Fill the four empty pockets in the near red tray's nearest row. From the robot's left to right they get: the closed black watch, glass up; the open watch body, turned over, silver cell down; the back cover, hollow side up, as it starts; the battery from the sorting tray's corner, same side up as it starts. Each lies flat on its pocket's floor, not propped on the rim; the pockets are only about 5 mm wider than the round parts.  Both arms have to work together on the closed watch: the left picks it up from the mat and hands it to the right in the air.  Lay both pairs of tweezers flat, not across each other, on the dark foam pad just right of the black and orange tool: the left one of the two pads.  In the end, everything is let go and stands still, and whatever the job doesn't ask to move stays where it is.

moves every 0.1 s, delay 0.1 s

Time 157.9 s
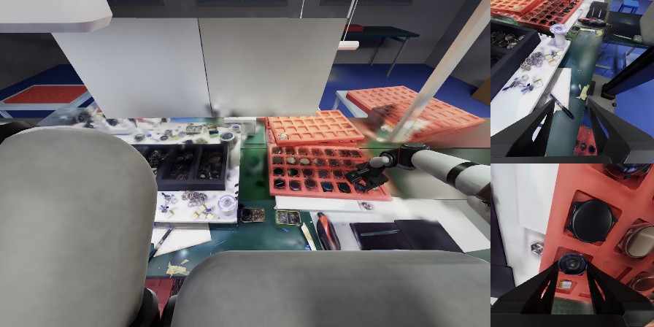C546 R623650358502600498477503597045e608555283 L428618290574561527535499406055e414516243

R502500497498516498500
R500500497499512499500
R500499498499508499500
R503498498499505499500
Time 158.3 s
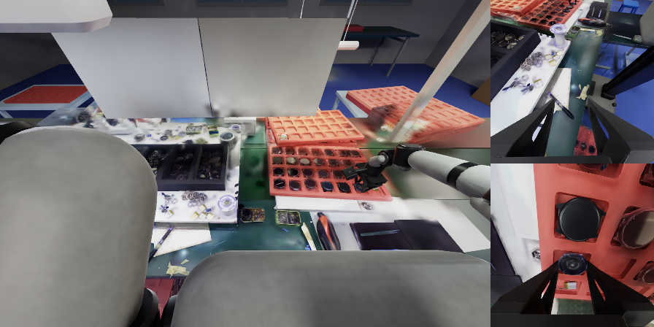C546 R623650358503600497493503600045e609555282 L428618290574561527535499406055e414516243

R501499497
R500499498
R500499498
R501499498
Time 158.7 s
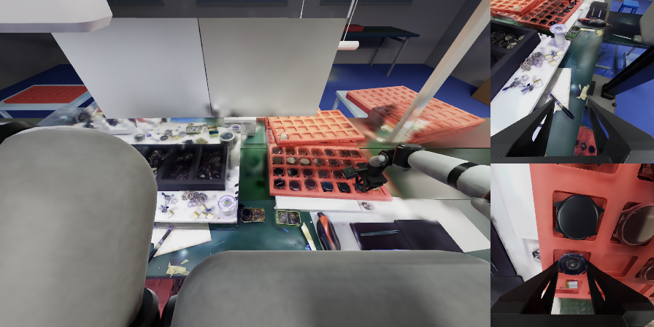C546 R624650357503600497495504600045e609554282 L428618290574561527535499406055e414516243

hold
hold
hold
hold
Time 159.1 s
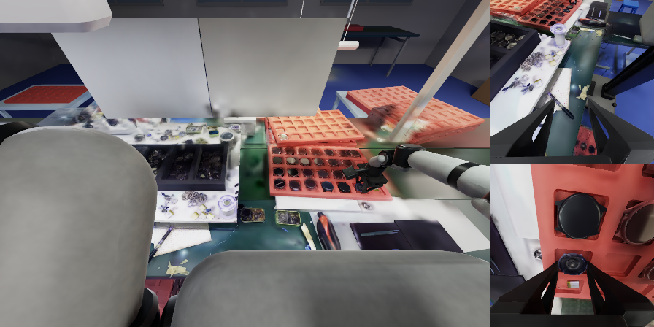C546 R624651357503600496496504600045e609554282 L428618290574561527535499406055e414516243

hold
hold
R499500500
hold
R498500501
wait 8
R499499500
hold
R498499500
